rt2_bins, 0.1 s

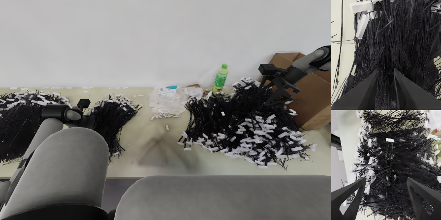R 476 -334 231, 5 37 -93, 99 -12 0, 79. L 475 432 39, 47 2 -88, 3 -100 0, 30. Base. Camera 64 62 582, 69 0 -72, 0 -100 0

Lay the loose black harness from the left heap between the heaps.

0 128 128 128 128 128 128 28 128 128 128 128 128 128 204 128 128 128
